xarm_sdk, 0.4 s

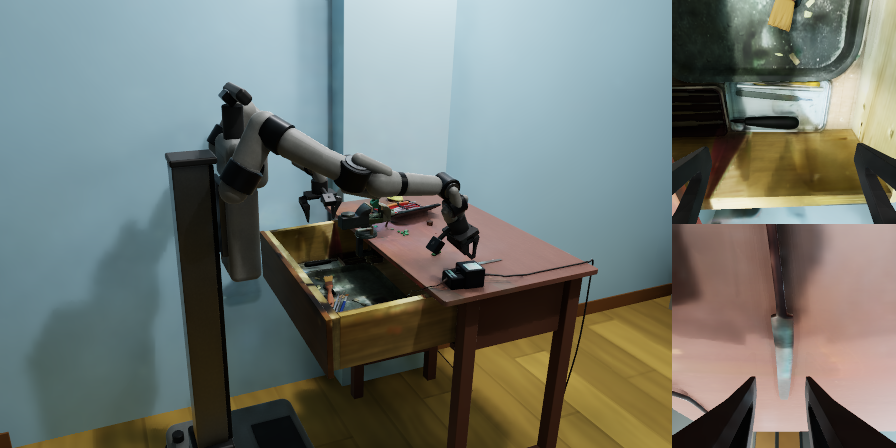R 602 -287 44, 43 0 -90, -1 100 0, 31. L 309 179 43, 2 0 -100, -100 2 -2, 89. Camera -359 -1634 722, 35 87 -34, 93 -37 0
right.set_servo_cartesian([602.0, -287.1, 43.7, 179.9, 25.7, -179.5])
right.set_gripper_position(292)
left.set_servo_cartesian([309.2, 179.0, 42.8, -178.8, 0.2, -91.0])
left.set_gripper_position(839)

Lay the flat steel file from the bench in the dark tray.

right.set_servo_cartesian([600.8, -284.8, 24.8, 180.3, 25.9, -179.2])
right.set_gripper_position(296)
